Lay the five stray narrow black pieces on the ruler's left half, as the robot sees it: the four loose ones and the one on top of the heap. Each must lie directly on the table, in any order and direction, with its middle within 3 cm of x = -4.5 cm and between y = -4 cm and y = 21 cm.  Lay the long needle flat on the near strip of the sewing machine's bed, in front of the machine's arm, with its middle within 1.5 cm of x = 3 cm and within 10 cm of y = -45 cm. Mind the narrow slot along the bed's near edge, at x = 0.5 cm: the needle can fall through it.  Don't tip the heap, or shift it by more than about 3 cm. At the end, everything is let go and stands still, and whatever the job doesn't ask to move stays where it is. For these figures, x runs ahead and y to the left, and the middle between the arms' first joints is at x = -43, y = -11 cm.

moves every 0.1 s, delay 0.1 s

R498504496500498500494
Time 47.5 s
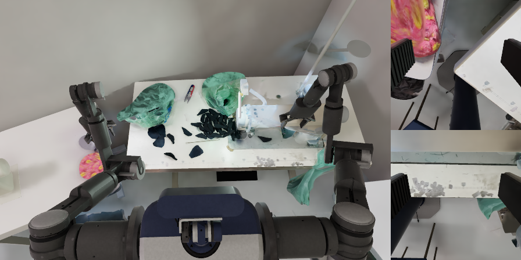C564 R598756377499600499600501503075e626735338 L394772370500600492575505566074e415747329

R497506493500495499494
R497508491500494499495
R497508491501495499500e516500492
R499506494501497499500e519495493
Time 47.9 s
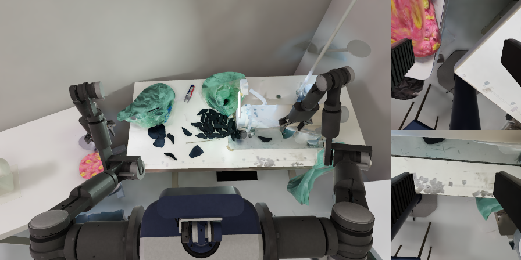C564 R596758374499600500599501510068e626737336 L394772370500600492575505566074e415747329

R502506495500496498493
R498509494500495499494
R497510493500494499500
R497510493500494499500e517496493
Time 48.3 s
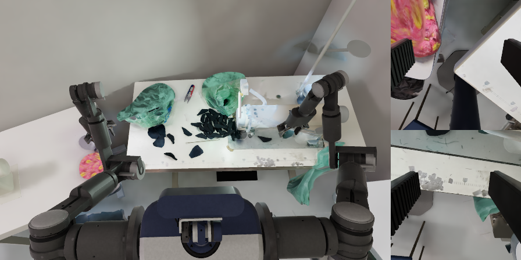C564 R596762370500600500598500518061e631737333 L394772370500600492575505566074e415747329

R497508495500496499500e519492494
R501508496501492497500
R498510496502487498500
R499508497501491499500
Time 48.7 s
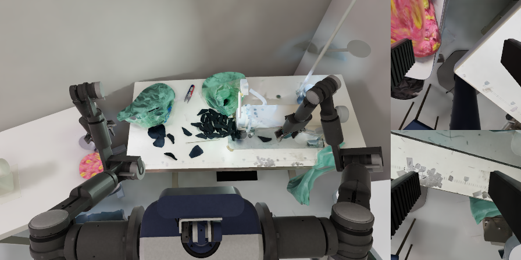C564 R593767367501600501595499530061e637736331 L394772370500600492575505566074e415747329

R507507498501491496496e524477497
R499510498501487497500e526470497
R504506499501491497500e517477499
R501507501501491497500
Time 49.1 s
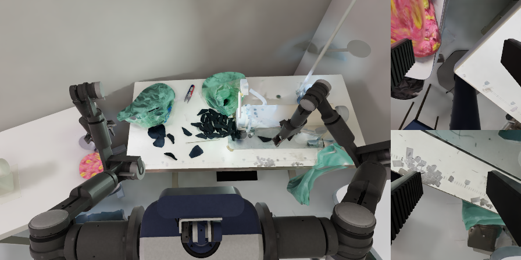C564 R592771366503600503589496546057e649725329 L394772370500600492575505566074e415747329

R499510501502488497500
R498508501501491498500e513477499
R504508501501491497500
R498511502502488498500
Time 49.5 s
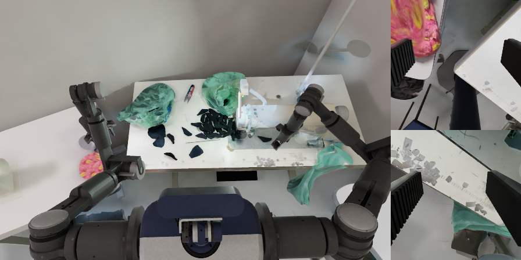C564 R590775365506600505580493560057e654717329 L394772370500600492575505566074e415747329

R500509501501490498500
R500508502501490498494
R497511503502488498494
R499508503502490498500
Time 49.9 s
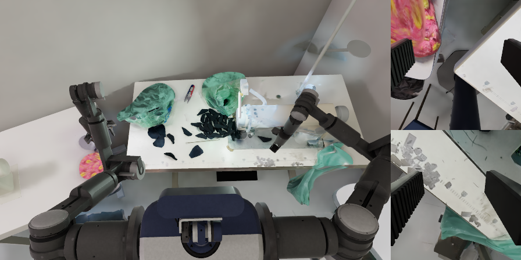C564 R588780365506600508568490573053e656713329 L394772370500600492575505566074e415747329

R500508503501490498500
R499510504502489498500
R498509504502491498500
R500507505503491498500
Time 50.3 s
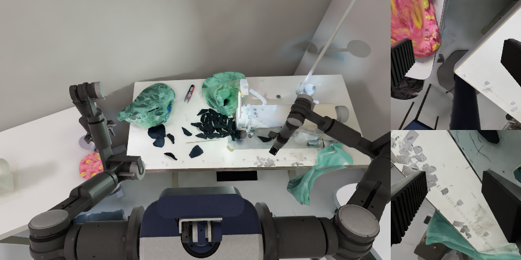C564 R587784365507599511555487583050e657709329 L394772370500600492575505566074e415747329

R498508505503492499500
R502507505503492498500
R500506504503493498500
R501505505503494498500
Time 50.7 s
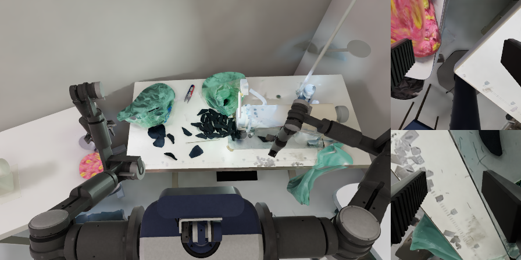C564 R586788366507599516543483589050e658703330 L394772370500600492575505566074e415747329

R500504506503495499500
R501504505502495499500
R502504505502495498500
R501504505502496499500
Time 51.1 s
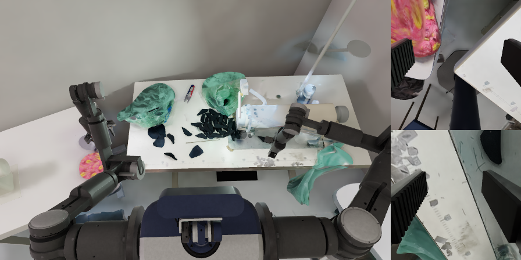C564 R585791367506598519535480592050e658699331 L394772370500600492575505566074e415747329

R500503505502496499500
R501502504
R501501504501498499500
R501501504502497500500e500489502
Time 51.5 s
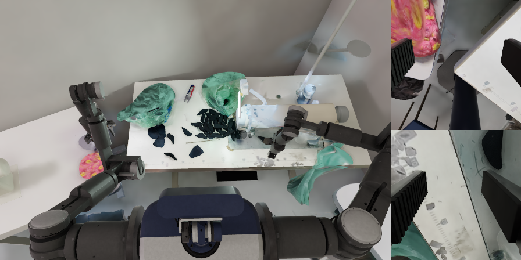C564 R585792367506598521530478593050e657697332 L394772370500600492575505566074e415747329

R501502504e500486502
R503500506501498499500
R501501505501498499500
R501501504502499499500
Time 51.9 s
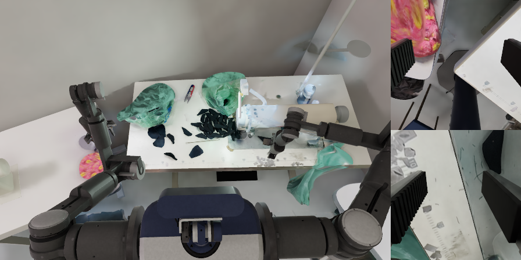C564 R584793368505597523525476594050e657694332 L394772370500600492575505566074e415747329

R501501504501499499500
R501502504501498500500e499488503
R501501504e499485503
R503499505502499499500
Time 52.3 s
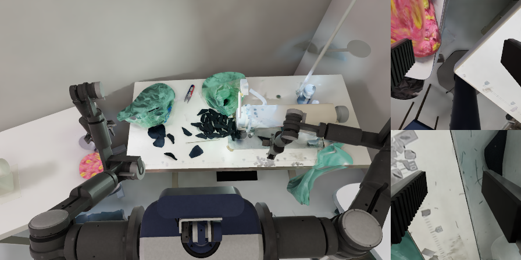C564 R583795368505597524522475594050e657693333 L394772370500600492575505566074e415747329

R502500505502498499500
R501501504
R501501505501499500500
R501501504501498499500e498488503
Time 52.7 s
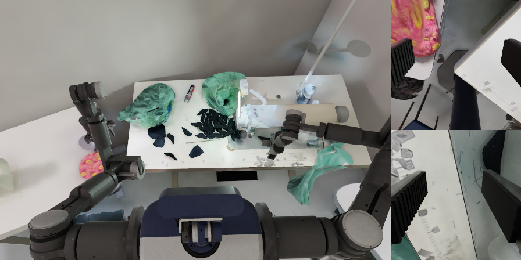C564 R583795369505597526520474595050e656691334 L394772370500600492575505566074e415747329

R502501504e497485504
R503499505
R502498504
R502499503
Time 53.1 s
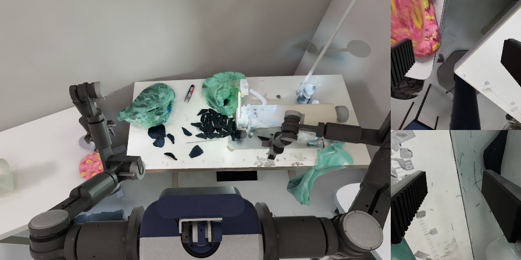C564 R583796369505596526517473595050e655688335 L394772370500600492575505566074e415747329

R502499504
R502499504
R501499502
hold
hold
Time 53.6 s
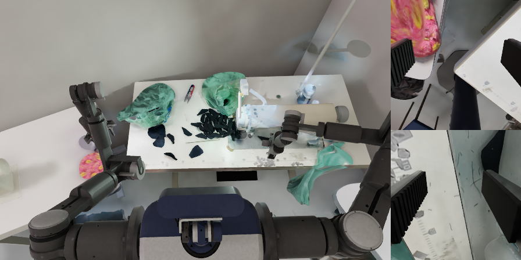C564 R583795369505596526517473595050e655688335 L394772370500600492575505566074e415747329

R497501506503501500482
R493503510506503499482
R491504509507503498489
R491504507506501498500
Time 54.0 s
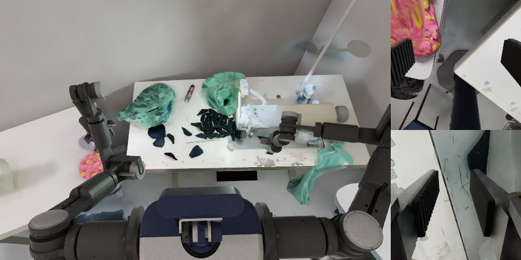C564 R582795374507594533521466592029e652688337 L394772370500600492575505566074e415747329

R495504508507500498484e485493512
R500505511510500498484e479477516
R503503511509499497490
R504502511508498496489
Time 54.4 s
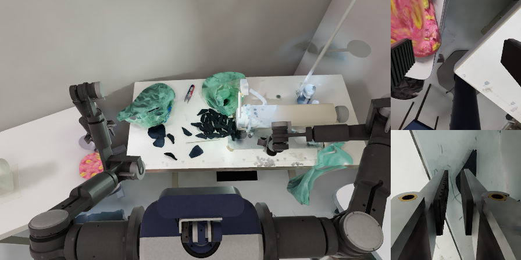C564 R581798377510589543522455587012e645686342 L394772370500600492575505566074e415747329

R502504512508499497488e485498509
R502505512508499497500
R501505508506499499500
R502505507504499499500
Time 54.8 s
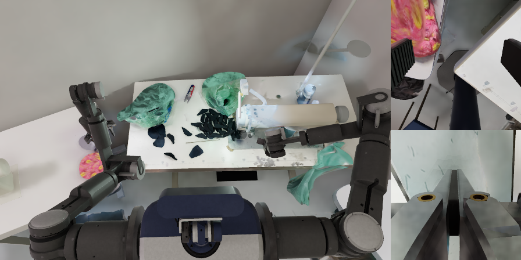C564 R582799383513583555520444580000e639685346 L394772370500600492575505566074e415747329

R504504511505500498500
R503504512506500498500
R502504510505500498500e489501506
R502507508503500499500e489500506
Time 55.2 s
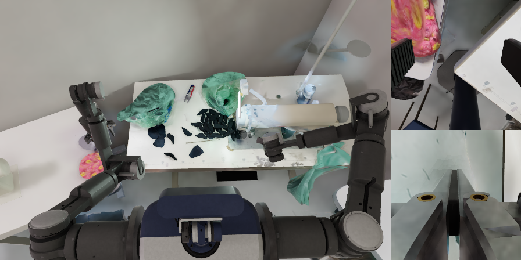C564 R583800388514578561518437575000e637687347 L394772370500600492575505566074e415747329

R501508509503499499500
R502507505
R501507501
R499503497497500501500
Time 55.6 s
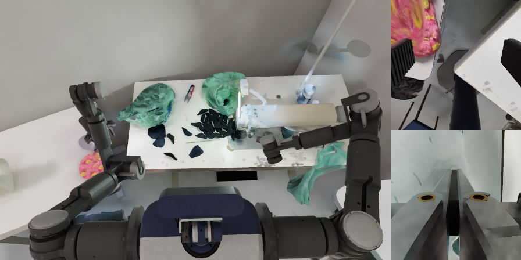C564 R584803391515575564517434573000e634688348 L394772370500600492575505566074e415747329

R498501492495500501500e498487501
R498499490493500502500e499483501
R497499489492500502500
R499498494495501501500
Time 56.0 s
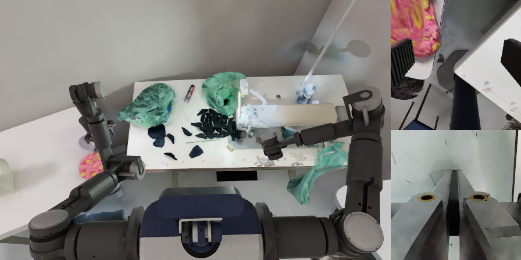C564 R583804387513581557518441579000e634684348 L394772370500600492575505566074e415747329

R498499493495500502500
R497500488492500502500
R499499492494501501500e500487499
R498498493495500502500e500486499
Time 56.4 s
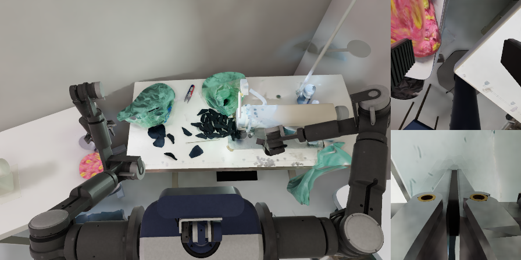C564 R582804383512587549520450584000e636680347 L394772370500600492575505566074e415747329

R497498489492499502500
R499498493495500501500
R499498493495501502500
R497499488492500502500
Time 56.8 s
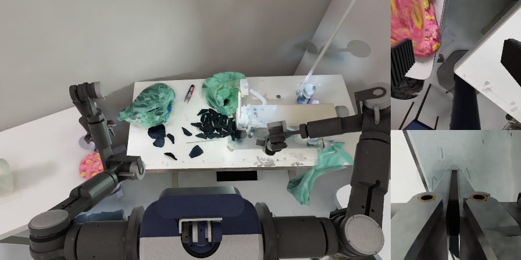C564 R581804378509591540520459589000e637676346 L394772370500600492575505566074e415747329

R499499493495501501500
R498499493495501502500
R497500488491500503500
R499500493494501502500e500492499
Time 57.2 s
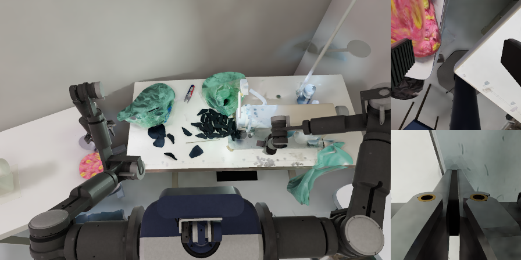C564 R580804373507595530521469593000e639674345 L394772370500600492575505566074e415747329

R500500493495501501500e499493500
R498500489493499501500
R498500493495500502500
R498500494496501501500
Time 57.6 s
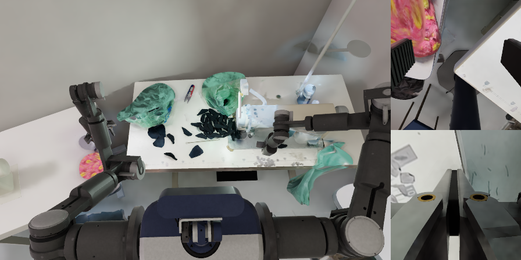C564 R579804369505598520522479595000e640673344 L394772370500600492575505566074e415747329

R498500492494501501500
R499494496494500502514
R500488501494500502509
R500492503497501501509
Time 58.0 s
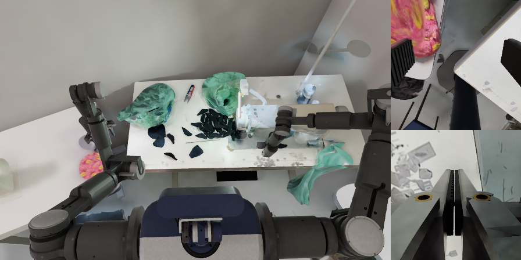C564 R579803365503599511521489597005e642672343 L394772370500600492575505566074e415747329

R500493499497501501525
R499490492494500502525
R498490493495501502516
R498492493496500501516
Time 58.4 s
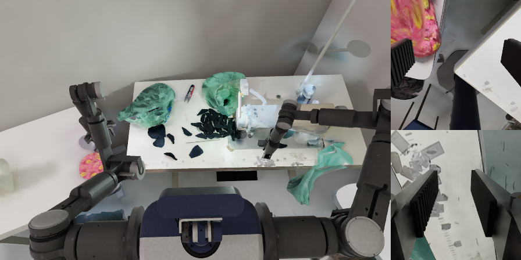C564 R579800364501600504522496597032e644671342 L394772370500600492575505566074e415747329

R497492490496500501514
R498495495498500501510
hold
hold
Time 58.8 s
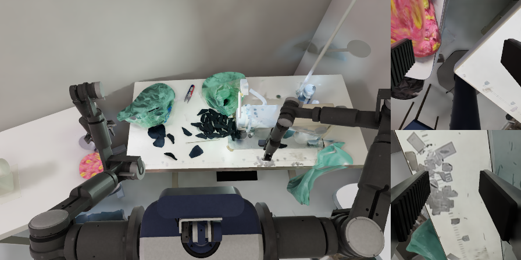C564 R578797361500600499522501597045e645671341 L394772370500600492575505566074e415747329

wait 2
R509501504503498499500e505498496
R530502514509493498500e520493485
R548501519515486498500e535489471
R552497516518483498500e542488462
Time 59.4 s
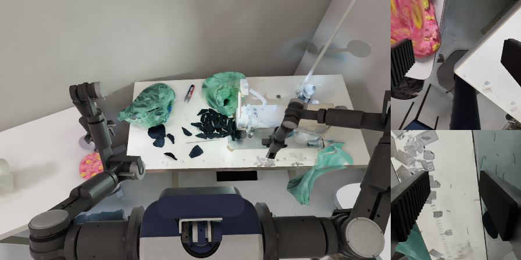C564 R585797366500600510513490599046e650669337 L394772370500600492575505566074e415747329

R542495508515485498500e537491462
R525495502509490499500e524495473
R510498499503497500500e511498488
R503499500
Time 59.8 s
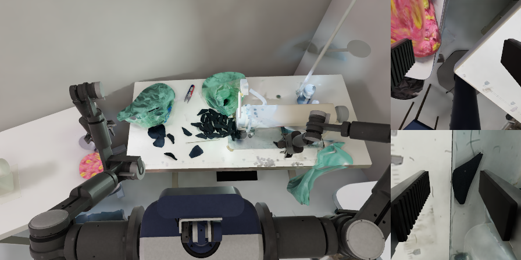C564 R599796370498596528495472596046e663666325 L394772370500600492575505566074e415747329

hold
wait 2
R500501500500498499500e498500502
R503503502500492494500e493500508
R505505505498484489500e485499515
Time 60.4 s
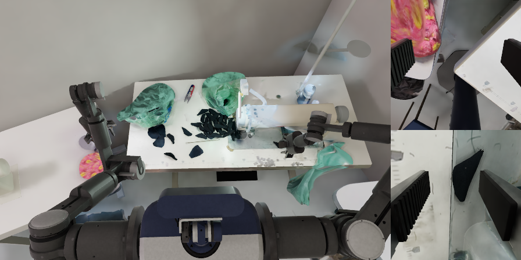C564 R600796370499596528491472595046e662666326 L394772370500600492575505566074e415747329

R504506507497478486500e478499521
R504505510497475483500e474499524
R504504510495474482500e470500526
R501503510495475483500e470499524
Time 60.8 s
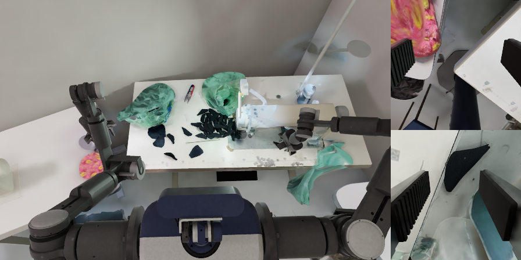C564 R603797374512596527453482587046e654665333 L394772370500600492575505566074e415747329

R499502510495477485500e473500520
R498502506495482489500e478500515
R498501504498490494500e487500509
R500500502500496497500e495500503
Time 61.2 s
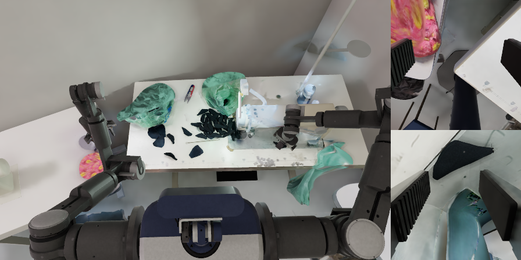C564 R603798377523594526428498569046e644665341 L394772370500600492575505566074e415747329

hold
hold
hold
hold
R501506501500500499518
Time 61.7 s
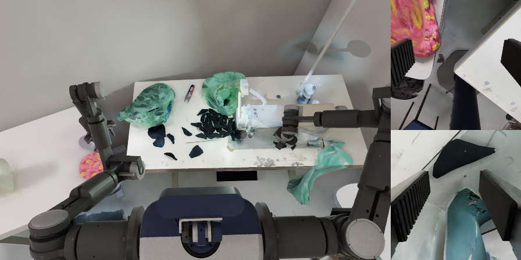C564 R603798378524593526427500568046e642666341 L394772370500600492575505566074e415747329

R503511502500500499518
R503513502499500499512
R504513502499500498500
R503511502
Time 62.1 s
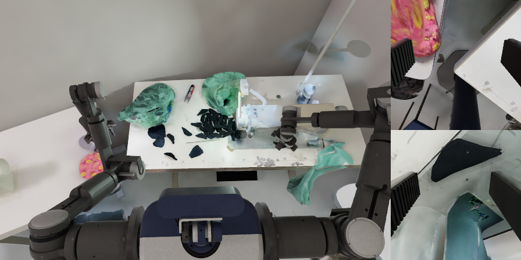C564 R604802379526593526427501568062e641668343 L394772370500600492575505566074e415747329

R503510502499500498500
R502508502
R500506500
R499503497499500501500
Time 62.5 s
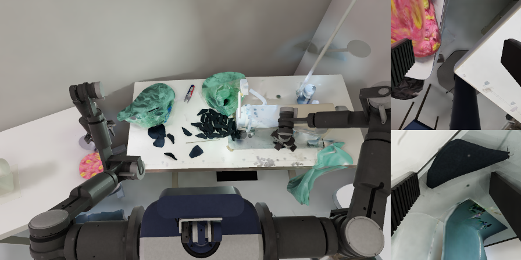C564 R605806380528593525427503568063e639671344 L394772370500600492575505566074e415747329

R497501494
R494500494499499501500e495495502
R492501495498499502500e495495502
R493500496
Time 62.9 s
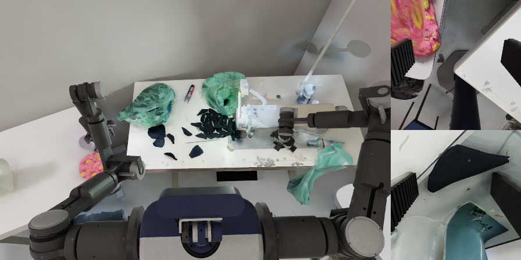C564 R604806379526593524427503569064e639670345 L394772370500600492575505566074e415747329

R493500495498500501500
R492501493497500502500
R493501494498499502500
R494501493498499502500
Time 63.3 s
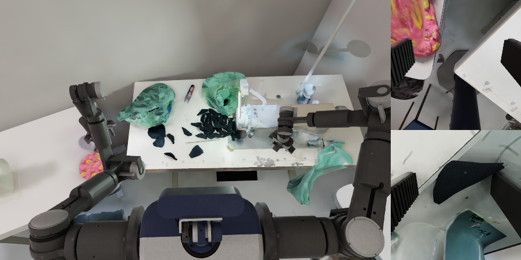C564 R602806377525594522428503569064e638670345 L394772370500600492575505566074e415747329

R500500500500500500500
R500500500500500500500
R496502496
hold
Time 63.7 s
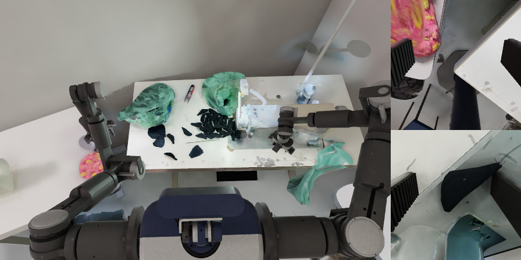C564 R601806376524595521428503569064e639670345 L394772370500600492575505566074e415747329

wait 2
R500499498500499500483
R500499498500499500483
R501500496499500500489
R504500493
R502499495
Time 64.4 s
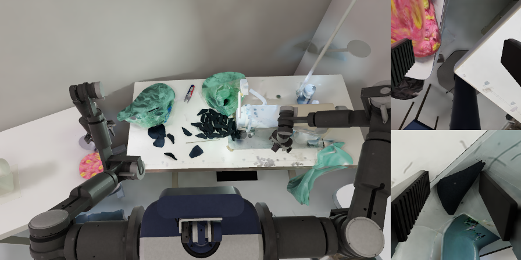C564 R600805375523595521427502569046e639669344 L394772370500600492575505566074e415747329

R501500495
R500500496
R500500496e496495501
R501495499e497490500
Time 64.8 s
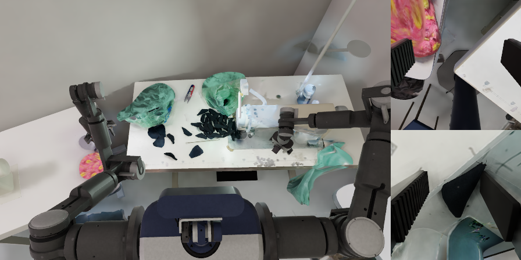C564 R600805373523595521427502569047e639669344 L394772370500600492575505566074e415747329

R502489501
R499488506500502500500
R496490509500504500500
R495490511500504501500
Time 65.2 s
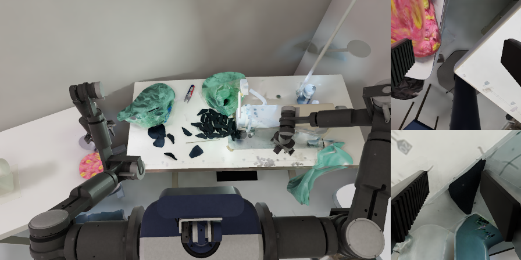C564 R601803372524595518429504570047e639666344 L394772370500600492575505566074e415747329

R497493508
R500497503
R500500500
hold
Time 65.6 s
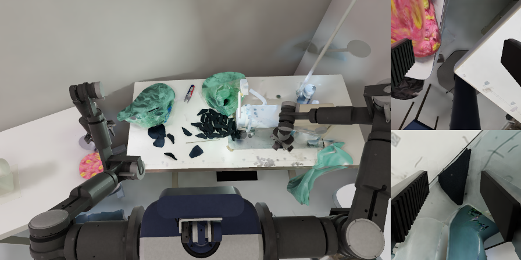C564 R600800375523596518430504572047e638665344 L394772370500600492575505566074e415747329

hold
R504503503501502500495
R508506506501504499495
R509507506501504499500
R506506504
R504506502
